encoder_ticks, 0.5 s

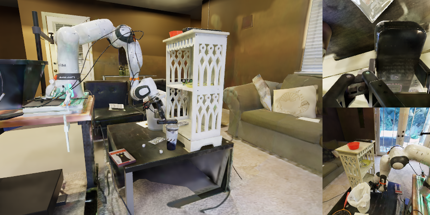R joints 19 68 -14 -110 8 196 27, 604 2 142, 36 -17 -92, 32 95 -5, 53. Camera 184 -1166 517, 31 93 -21, 95 -32 0
2267,2823,1885,798,2136,4273,2353,53

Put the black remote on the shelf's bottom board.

2124,2849,1931,928,2043,4197,2276,14
